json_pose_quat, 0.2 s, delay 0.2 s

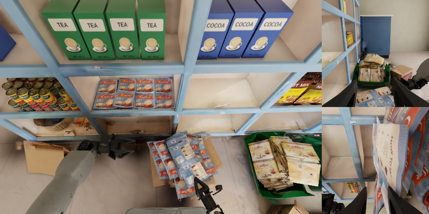R 310 -153 -121, 91 42 -4, -4 -1 -100, 27. L 408 171 152, -1 -99 17, -100 1 -1, 45. Base. Camera 159 58 833, 56 -2 -83, -1 -100 2
{"right": {"position": [0.310, -0.153, -0.121], "rotation": [0.585, -0.607, 0.389, -0.371], "gripper": 0.027}, "left": {"position": [0.408, 0.171, 0.152], "rotation": [0.540, 0.451, -0.461, 0.541], "gripper": 0.045}, "base": [0.000, 0.000, 0.000]}

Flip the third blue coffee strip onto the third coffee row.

{"right": {"position": [0.311, -0.158, -0.122], "rotation": [0.581, -0.611, 0.388, -0.373], "gripper": 0.000}, "left": {"gripper": 0.046}, "base": [0.000, 0.000, 0.001]}
